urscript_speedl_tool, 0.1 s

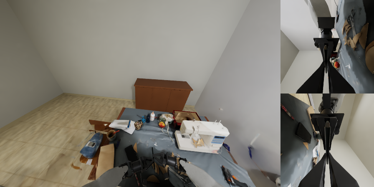R 115 726 238, -97 0 26, 0 -100 0, 8. L 97 726 209, 96 0 27, 0 100 0, 8. Base. Camera 882, 1 55 83, 100 -1 0

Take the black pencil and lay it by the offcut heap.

speedl(in_tool([0.001, -0.001, 0.004, 0.00, 0.00, 0.00]), a=5) # right
rq_move(248) # right
speedl(in_tool([0.001, -0.003, -0.001, -0.02, -0.01, 0.03]), a=5) # left
rq_move(250) # left
set_base([0.000, 0.000, 0.00])
